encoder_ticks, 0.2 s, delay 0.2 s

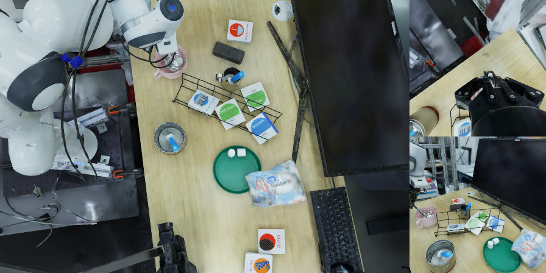R joints 0 10 37 -140 23 141 53, 325 326 132, -28 22 -93, 59 81 1, 17. Camera 431 -224 1226, 3 15 -99, 99 -15 1
2048,2160,2475,453,2314,3655,2654,17

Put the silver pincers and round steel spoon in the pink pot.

2065,2183,2458,452,2272,3688,2695,0
